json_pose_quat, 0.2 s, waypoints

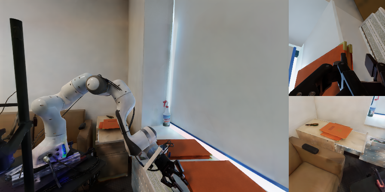R 184 -768 69, -28 -88 -39, -34 47 -81, 34. Camera -348 -858 546, 86 50 -11, 51 -86 3
{"arm": {"position": [0.184, -0.768, 0.069], "rotation": [0.214, 0.072, -0.830, 0.509], "gripper": 0.034}}

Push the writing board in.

{"arm": {"position": [0.188, -0.720, 0.066], "rotation": [0.241, 0.017, -0.856, 0.457]}}
